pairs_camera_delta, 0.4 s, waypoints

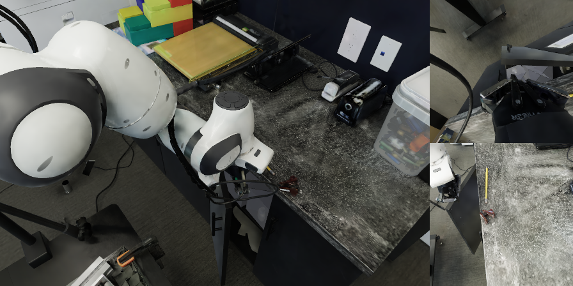R 70 131 892, 10 64 76, -21 -73 64, 0. Camera 763, 0 -65 -76

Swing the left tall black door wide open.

position x=-12 y=+29 z=+49 rotation rx=+0.4 ry=+1.2 rz=+2.7 grip=+1
